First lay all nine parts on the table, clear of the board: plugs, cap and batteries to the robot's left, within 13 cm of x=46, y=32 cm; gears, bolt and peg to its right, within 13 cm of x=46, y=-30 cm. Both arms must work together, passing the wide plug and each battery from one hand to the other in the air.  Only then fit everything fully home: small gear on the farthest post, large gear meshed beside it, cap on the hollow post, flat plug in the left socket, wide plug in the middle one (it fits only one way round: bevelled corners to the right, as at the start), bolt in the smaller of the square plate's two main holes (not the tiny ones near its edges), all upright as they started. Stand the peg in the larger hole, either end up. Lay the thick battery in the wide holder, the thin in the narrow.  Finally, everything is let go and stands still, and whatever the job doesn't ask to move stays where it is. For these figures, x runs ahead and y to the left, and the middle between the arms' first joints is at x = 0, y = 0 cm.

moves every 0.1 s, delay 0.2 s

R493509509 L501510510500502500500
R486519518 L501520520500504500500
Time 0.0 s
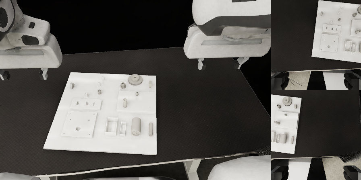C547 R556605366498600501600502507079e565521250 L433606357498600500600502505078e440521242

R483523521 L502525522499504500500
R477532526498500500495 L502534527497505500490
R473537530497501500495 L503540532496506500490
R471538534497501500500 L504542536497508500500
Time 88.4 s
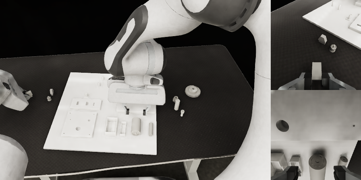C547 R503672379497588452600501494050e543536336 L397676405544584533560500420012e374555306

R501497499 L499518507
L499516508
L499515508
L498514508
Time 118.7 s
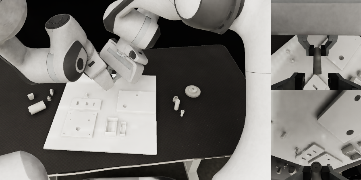C547 R478658409449576460563500422014e544545345 L471652404526594523562502422032e427528318

L511514509501499496500
L511513510501499496500
L510511510500499496500
L509510510500499497500
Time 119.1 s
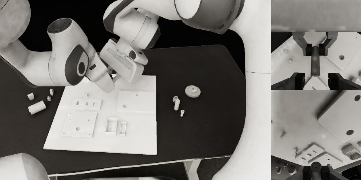C547 R478658409449576460563500422014e544545345 L472655403526594523561502421032e427529320

L509508511500499497500
L509507511501499497500
L510507510501499497500
L509507510501499497500
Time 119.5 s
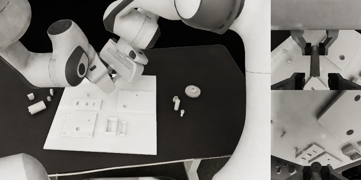C547 R478658409449576460563500422014e544545345 L472656403526594523561502421032e427530321

L508507508500499497500
L506506506500498497500
L503503504
L501501502
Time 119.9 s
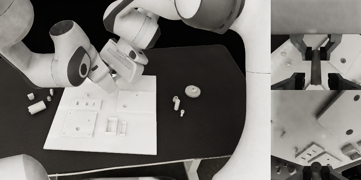C547 R478658409449576460563500422014e544545344 L474658405528593523561501421032e427531324

hold
L499497499
L499496498
L499496498
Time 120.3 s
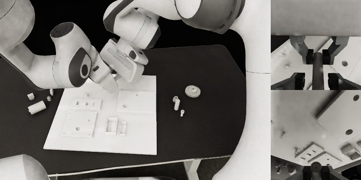C547 R478658409450576460563500422014e544545344 L474659406529593523562500422032e426533325

L499497498
L499497498
L499497498
L499497498
L499497498
L499494496
L499492495
L499494494
L499496493
L498498493
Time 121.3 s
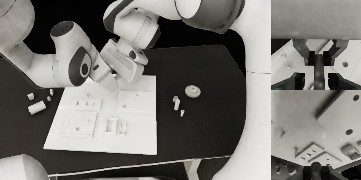C547 R478658409450576460563500422014e544545344 L474657407529592525562501422032e426532325

L497500493
L497500493498500500467
L497500494498500500467
L497499496499500500482
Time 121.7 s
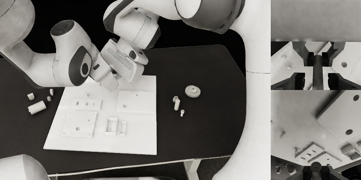C547 R478658409450576460563500422014e544545344 L475657406529593525562501422025e426532324

L497500497499500501487
L498500498499500501487
L498500498499500501487
R501500502500500500517 L499500498
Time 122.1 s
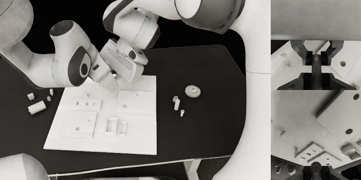C547 R478658408450576459563500422014e544545344 L474656406529593524562501422013e426531324

R501500502500500500517 L499500498
R501500502500500500517
R500500502
R498500501 L500500504
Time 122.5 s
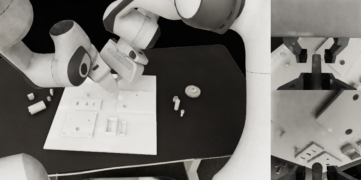C547 R478658409450576459563500422031e544545344 L474657405528593523562500422013e426531323

R497500500 L501501504
R497500500 L501501504
R503491504 L502501504
R508483509 L502501504
R513475512 L488501500501500498490
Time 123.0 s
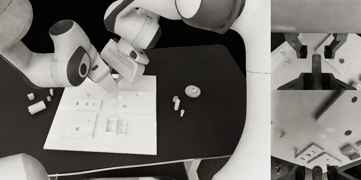C547 R479658409450576460563500422031e544545344 L473656404528593523562501422013e426530322

R518471513 L474501496502501498490
R516475510 L471501495502501498490
R521485504501501497500 L464501490502502497490
R525495498502501494500 L462501487502503496490
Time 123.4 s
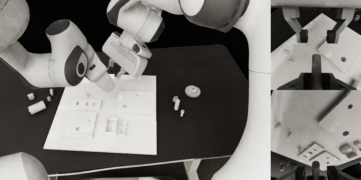C547 R482652413449577460563502423031e546543343 L470656404528593523563501422013e424530321

R529501492504501492500 L461501485503503496490
R537504488506501489500 L458501484503503496490
R543504486508501488500 L459502485503503495490
R547503484509501487500 L460501486503503495490
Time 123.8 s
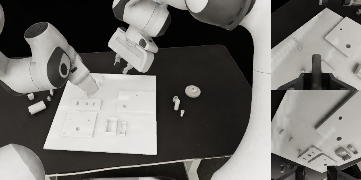C547 R488650415453580463564502423031e548541341 L456656401529593524563501422013e416529317

R549502483510501487500 L462501487503504494490
R549501483510501486500 L462501487503504494490
R549502482510501486500 L463501488504505494490
R548502482510501486500 L463501489504505494490
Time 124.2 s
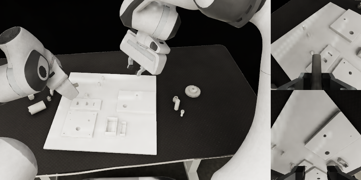C547 R502653413463588471564501423031e549536337 L441656397530592525564501423013e406529310

R548502482510502487500 L463500489504505494490
R548502482510502487500 L463499490504505494490
R548502483510502487500 L463498490504505494490
R547502483510503486500 L463498491505505493490
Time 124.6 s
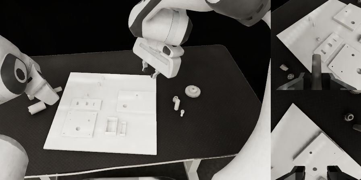C547 R516654411476595480565501424031e551531331 L427656392532591526563500422013e397530302

R547502483510503487500 L462497492505504493490
R542505483510503488500 L462497493506504493490
R539509483509503488500 L461496494506504494490
R536512484509503489500 L460495496506505494490
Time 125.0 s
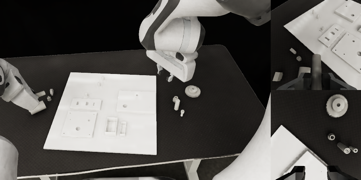C547 R531655409489599491565500424031e552528327 L413657387534590526562499422013e390532294

R525523486506503492500 L459498498506505494490
R516533489503502496500 L458502499507505494490
R509540492501502498500 L460505500507504494490
R505543496 L472520502506504495490
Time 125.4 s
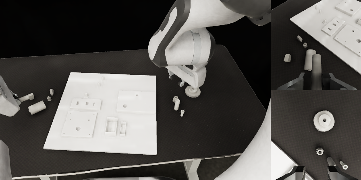C547 R541659407498600499564500423031e552527326 L400657382537589527561498421013e384535285

R504543498 L483533505505503496490
R502539499 L494541507505503496490
R501528501 L500534512505503497490
R499517503 L503532514505503498490
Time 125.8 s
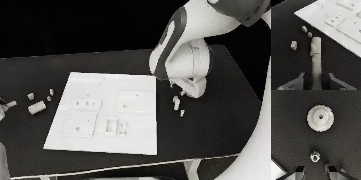C547 R543670404500600500564500423031e551531331 L390663379539588528561498421013e378540282

R499509505 L502528515505503499490
R499505505 L500526514505503500490
R500504504 L499524513505503500490
R500505503 L499521512505503500490
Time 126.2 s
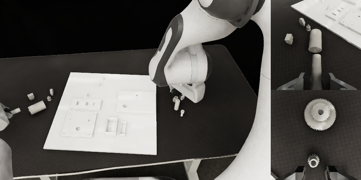C547 R543674404501600500565499424031e550534334 L391672379541587528561497421013e373546285

R500505502 L500516512505503500490
R500505502 L500515511505502500490
R500504501 L500514511504502500490
R500503501 L500514511504502500490
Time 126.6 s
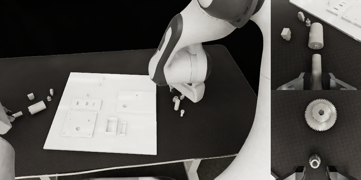C547 R543674405500600500563500423031e550534335 L391676380542586528560497420013e371550288

L500512511504503500490
L500512512505503500490
L500513512505503500490
R500498500 L500512511505502500490
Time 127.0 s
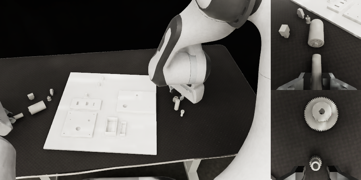C547 R543676405500600500563500422031e550535336 L391679380542587528560496420013e371551289

L500510511505502500490
L500508511505502500490
L500507511505503500490
R501498499 L500506511504503501490
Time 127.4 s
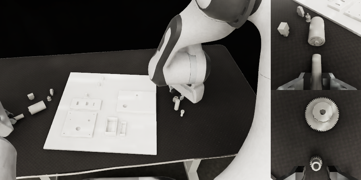C547 R543676405500600500563500422031e550535336 L391680380542586528560497420013e370553290

L500506511504503501490
L500506509504502500490
L501505507
L501503504
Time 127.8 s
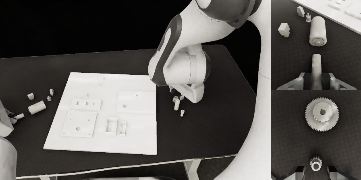C547 R543676405500600500563500422031e550535336 L390681381542586529559499419013e369554290

hold
hold
hold
hold
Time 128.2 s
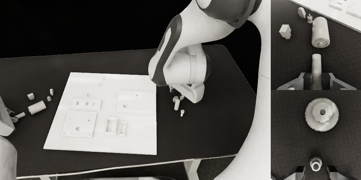C547 R543676405500600500563500422031e550535336 L391681383542585531558500419013e368556290

L500499499500500500518
L500497499500500500518
L500495499500500500517
R500500498 L499492499
R500500498 L500487499499500501500
R500500498 L500482499498500502500
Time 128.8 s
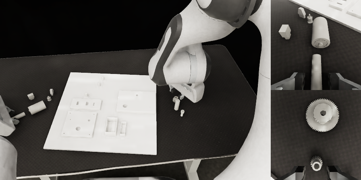C547 R543675406500600500563500422031e550535336 L391682383542585531558500419029e368556290

R500505498 L501482499494500508500
R499509498 L500484498491500512500
R499511498 L499485496489499514500
R499513500 L498485496485499519500
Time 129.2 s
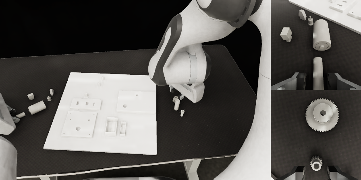C547 R543675405500600500563500422031e550535336 L391681384542585531558501418029e369555292

R498515501 L497484496483499523500
R498516502 L496483496482499526500
R498515503 L496480498483499527500
R498514504 L496478499484498527505
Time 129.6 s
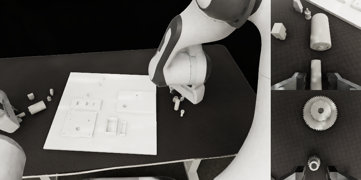C547 R543676404500600499563499422031e550535336 L393683384531593520557498418029e378549303

R499512505 L496477499484498527505
R498511505 L494477498489497520500
R498510506 L493478498493497513500
R498509506 L492479496497497507500
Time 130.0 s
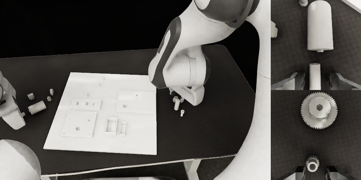C547 R543678404500600499563499422031e550536337 L394683384509600504556499417033e395541317

R499509505 L490482493498496504500
R499507505 L491483493499496503500
R499504505 L493483494499496503500
R499501504 L496482495499497503500
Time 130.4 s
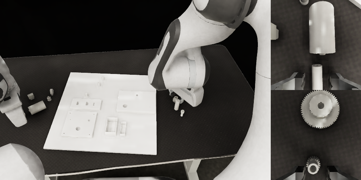C547 R543679404500600500563500422031e549537338 L394682385503600501556499417033e401538320

R500499503 L498484496500498502500
R500498501 L500488496
R500498499 L503493496
R500498498 L504498497
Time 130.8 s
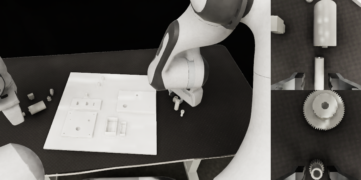C547 R543680405500600500563500422031e549538339 L391678385500600500558500419033e402536318

R500499498 L503501499
R500499498 L502503502
R500499498 L500503503
R500499498 L500503503
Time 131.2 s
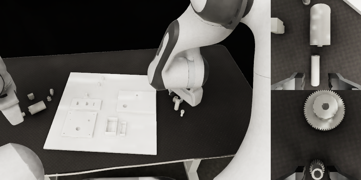C547 R543680406500600500563500422031e549538339 L392677383500600500558500419033e404535317

R500499498 L500503503
R500499498 L500503503
R500499498 L500503503
R500499498 L500503503
R500499498 L500503503
R500499498500500500469 L500503503
R500499498500500500469 L500503503
R500499498500500500485 L500503503
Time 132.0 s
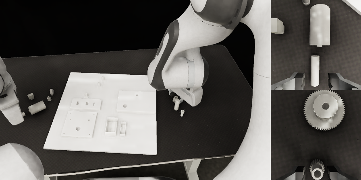C547 R542680406500600500563500422023e549538339 L392677383500600500558500419033e404535317

R501499498500500500486 L499502503
R501499498500500500486 L499502503
R500499498 L499501502
R500499499
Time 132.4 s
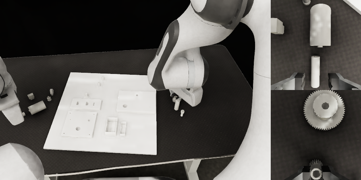C547 R542680405500600500563500422015e549538339 L392677383500600500558500419033e403535317

R500499499
hold
R498486500
R497474501
R483472507
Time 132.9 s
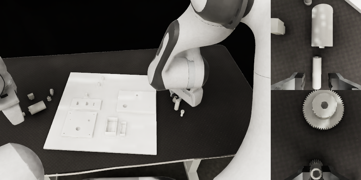C547 R543680405500600500563500422015e549537339 L392677384500600500558500419033e403535317

R470473512
R461480515
R455489519
R454495523500503498490
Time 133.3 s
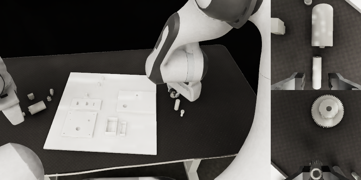C547 R538673406499600500564501423015e549534335 L392677384500600500558500419033e403535317

R455499525500503498490
R456502528500503498490
R456505530500503497490
R457507531500503497490
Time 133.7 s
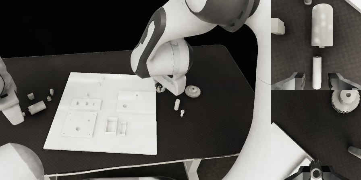C547 R524669409497600500565501424015e544534333 L392677384500600500558500419033e403535317

R455508531501502497490
R455507532501502497490
R455507531501502497490
R455506531501502496490
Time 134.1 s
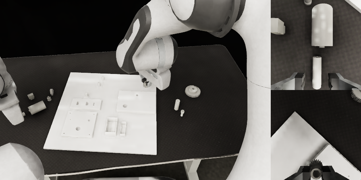C547 R511667414497600500564502423015e539536334 L392677384500600500558500419033e403535317

R454506531501502496490
R454506531501502496490
R454507532501502496490 L501504500
R454507532501502496490 L501508500
